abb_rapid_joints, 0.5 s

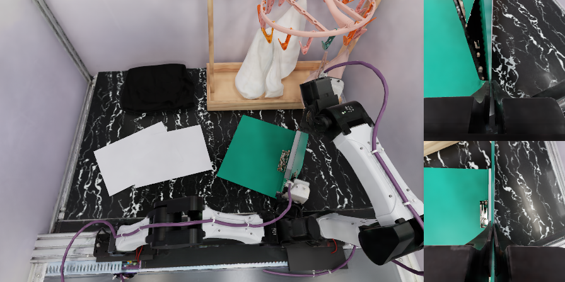R joints 15 73 77 -62 27 30, 286 -290 249, 58 -31 -75, -40 -91 7, 1. L joints -91 129 92 -4 -60 -42, 126 -232 95, 86 -39 -33, -40 -92 7, 4. Camera -104 20 899, 48 -1 -88, -4 -100 -1
T_ROB_R: MoveAbsJ [15.2,72.9,76.9,-62.2,26.7,29.9], vmax, fine, tool0;
T_ROB_R: g_MoveTo 1.4;
T_ROB_L: MoveAbsJ [-91.2,129.4,91.8,-4.4,-59.7,-41.8], vmax, fine, tool0;
T_ROB_L: g_MoveTo 3.9;

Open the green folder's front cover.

T_ROB_R: MoveAbsJ [15.1,73.1,76.7,-62.0,26.2,30.4], vmax, fine, tool0;
T_ROB_R: g_MoveTo 0.0;
T_ROB_L: MoveAbsJ [-92.3,128.7,91.1,-5.8,-60.5,-43.4], vmax, fine, tool0;
T_ROB_L: g_MoveTo 27.2;
